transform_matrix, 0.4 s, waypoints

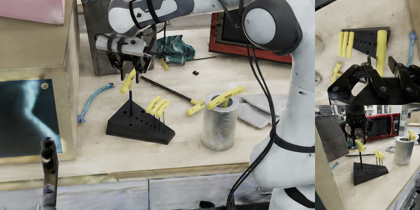R 469 350 186, 0 0 -100, 43 90 0, 43. Camera -706 421 996, 78 -10 -61, -13 -99 0
matrix: -0.904 0.427 0.002 0.469 0.427 0.904 0.002 0.350 -0.001 0.002 -1.000 0.186; gripper: 0.043

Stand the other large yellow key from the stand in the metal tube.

matrix: -0.903 0.429 0.000 0.469 0.429 0.903 0.000 0.352 0.000 0.000 -1.000 0.187
